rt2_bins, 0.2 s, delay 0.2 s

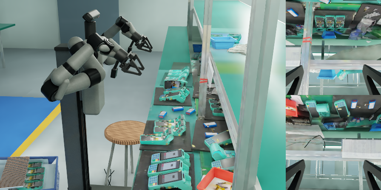R 280 -261 401, 80 -3 -60, 3 100 -1, 89. L 281 258 389, 78 1 -63, -2 100 -2, 89. Camera 448 -1751 828, -10 93 -34, 99 10 0

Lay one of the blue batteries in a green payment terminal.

0 128 130 129 128 128 128 3 134 131 127 120 129 132 3
